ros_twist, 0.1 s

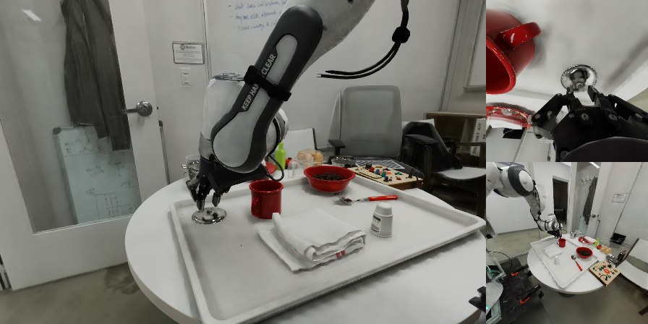R 703 290 41, 38 6 -92, -15 99 0, 36. Camera 127 481 319, 85 -45 -26, -47 -88 -3

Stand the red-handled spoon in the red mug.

twist: {linear: {x: -0.016, y: -0.054, z: 0.163}, angular: {x: 0.14, y: 0.13, z: -0.53}}
gripper: {position: 0.036}
